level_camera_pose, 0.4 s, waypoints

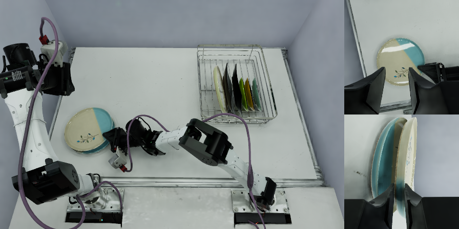R -276 918 408, -95 32 -1, -32 -94 13, 13. L -355 654 476, 14 72 68, 98 0 -19, 36. Camera 962, 0 87 49, 100 0 0
R431730352405532499468406513013 L411664369514572568598500481036

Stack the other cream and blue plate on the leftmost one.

R432731352409541498459410514029 L411663369513572568598499482036
